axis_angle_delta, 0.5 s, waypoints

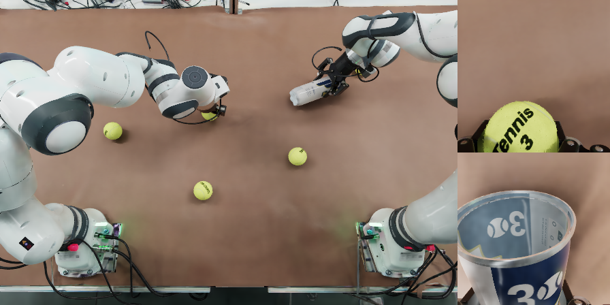R 546 -342 40, -20 46 -86, -92 -38 1, 74. L 444 102 34, 19 -5 -98, -25 -97 0, 64. Camera -72 20 1047, 32 1 -95, 0 -100 -1

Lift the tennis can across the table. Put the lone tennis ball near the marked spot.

right position: 0.3 0.0 -0.2; rotation: -0.32 -0.77 0.56 1.0; gripper: 8.5
left position: 0.4 -0.4 -0.8; rotation: -0.51 0.06 0.86 0.8; gripper: 8.5
